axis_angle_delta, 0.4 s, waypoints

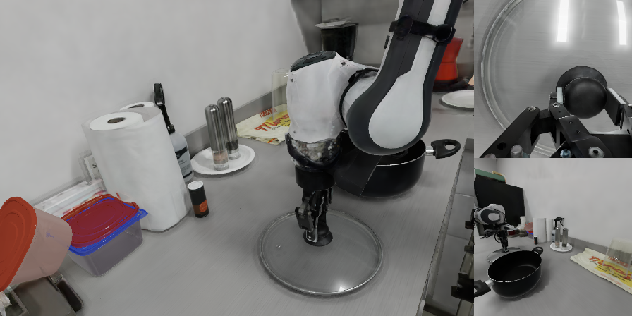R 464 154 53, 0 -1 -100, -3 100 -1, 47. Camera 244 609 478, 60 -67 -44, -78 -61 -14

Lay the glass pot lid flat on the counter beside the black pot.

position: -0.4 -0.1 -0.1; rotation: -0.58 0.81 0.06 0.3; gripper: 1.5
